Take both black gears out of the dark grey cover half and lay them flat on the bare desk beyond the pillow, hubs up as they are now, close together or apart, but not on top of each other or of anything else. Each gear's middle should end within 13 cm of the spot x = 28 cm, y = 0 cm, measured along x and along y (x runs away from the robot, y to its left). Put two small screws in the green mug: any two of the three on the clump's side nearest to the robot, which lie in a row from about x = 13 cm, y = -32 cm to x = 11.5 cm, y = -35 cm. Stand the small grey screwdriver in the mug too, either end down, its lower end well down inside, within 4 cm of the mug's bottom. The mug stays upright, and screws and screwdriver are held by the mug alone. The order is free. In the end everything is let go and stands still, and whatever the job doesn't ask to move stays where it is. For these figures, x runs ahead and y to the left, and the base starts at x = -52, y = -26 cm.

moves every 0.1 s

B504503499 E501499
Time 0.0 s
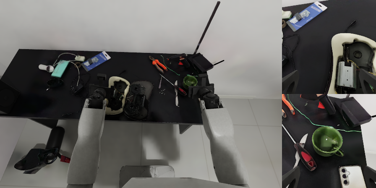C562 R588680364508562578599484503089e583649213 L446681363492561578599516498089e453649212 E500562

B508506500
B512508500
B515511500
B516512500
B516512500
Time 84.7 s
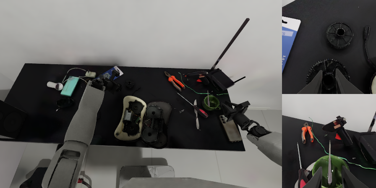C562 R621684332467529590594500534027e661599202 L462708374539578549579499438020e440643241 E500562

L506528510
L507517507
L507508508
L506501509503501499490
L507501508
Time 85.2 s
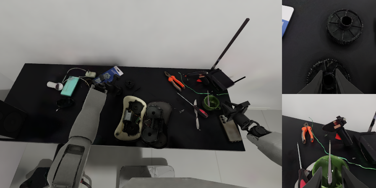C562 R621684332467529590594500534027e661599202 L463717375539578549579499439019e443643244 E500562

L507500505
L506497504
L506497502
L506498502
L506497502
L506497502
L506497502
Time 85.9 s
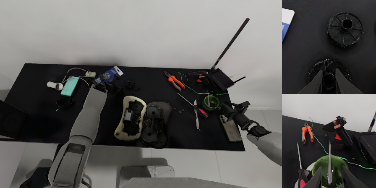C562 R621684332467529590594500534027e661599202 L464717376540577550579499438019e444642245 E500562

L504498502
L502498502
L500498502
hold
L500499501500500500523
L500500500500500500523
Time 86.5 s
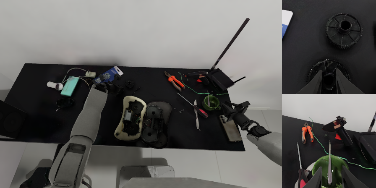C562 R621684332467529590594500534027e661599202 L464717376540577550579499438029e444642245 E500562

L500500500500500500520
hold
hold
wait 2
L499491499
L497482497
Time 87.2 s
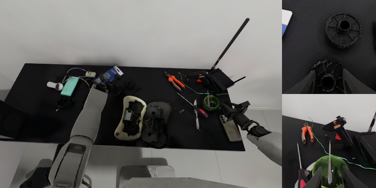C562 R621684332467529590594500534027e661599202 L465716376540577550578499438040e443643244 E500562

L491463489
L481451481
L475451476
L475459475
L484473481
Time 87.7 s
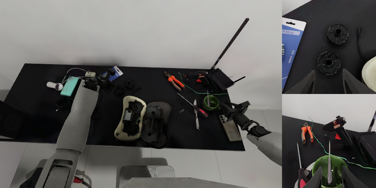C562 R621684332467529590594500534027e661599202 L458693368540577551579500438040e434644233 E500562

L490484486
L495494493
L499499496
L500500498
hold
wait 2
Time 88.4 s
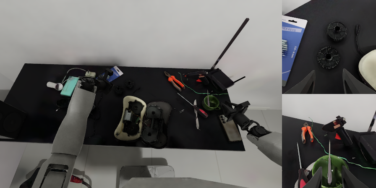C562 R621684332467529590594500534027e661599202 L456691366540577550579500438040e432644230 E500562

hold
hold
hold
hold
hold
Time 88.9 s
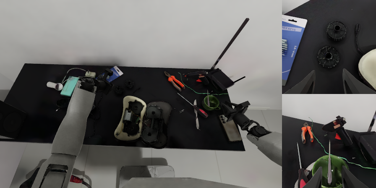C562 R621684332467529590594500534027e661599202 L456691366540577550579499438040e431644230 E500562

hold
hold
hold
hold
hold
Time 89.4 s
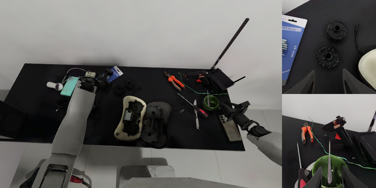C562 R621684332467529590594500534027e661599202 L456691366540577550579499438040e431644230 E500562

hold
hold
hold
hold
hold
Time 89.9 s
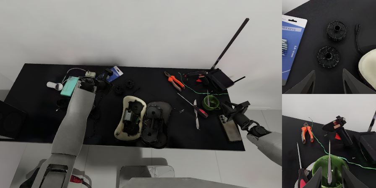C562 R621684332467529590594500534027e661599202 L456691366540577550579499438040e431644230 E500562

done
